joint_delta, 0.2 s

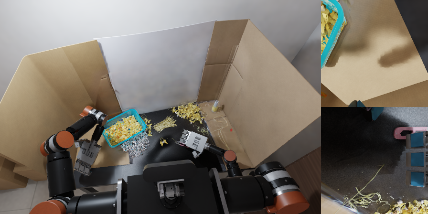R joints -106 110 -98 108 -129 53 -101, 385 -211 34, 22 -29 -93, -92 -39 -9, 55, tips -99 -58 141, -110 -127 142, -84 -144 139, -57 -161 136. L joints -16 80 54 -57 56 -114 -7, 397 482 142, 59 0 -81, -81 1 -59, 145, tips -104 35 147, -157 205 127, -127 221 126, -94 234 127. Camera -110 30 1285, 57 -4 -82, -10 -99 -2

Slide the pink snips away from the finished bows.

R497452460479527441510502t499500500m500501500r500501500 Lt500500500
